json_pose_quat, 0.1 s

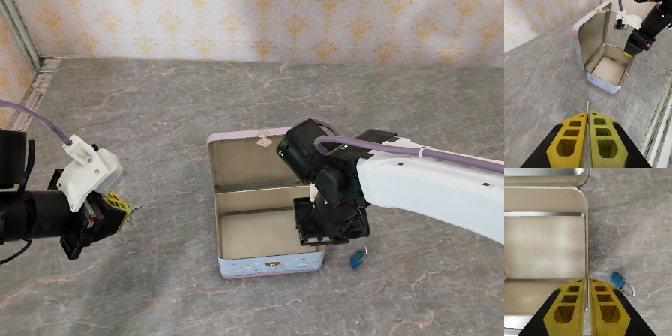R 272 -94 62, 21 3 -98, 16 -99 0, 2. L 232 195 170, 51 -60 -62, -76 -65 0, 0. Camera -98 -19 697, 62 6 -78, 7 -100 -2
{"right": {"position": [0.272, -0.094, 0.062], "rotation": [0.007, -0.991, -0.082, -0.104], "gripper": 0.002}, "left": {"position": [0.232, 0.195, 0.170], "rotation": [0.184, 0.818, -0.377, 0.394], "gripper": 0.000}}

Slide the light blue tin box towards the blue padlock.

{"right": {"position": [0.274, -0.097, 0.061], "rotation": [0.007, -0.991, -0.090, -0.103], "gripper": 0.000}, "left": {"rotation": [0.184, 0.817, -0.377, 0.395]}}
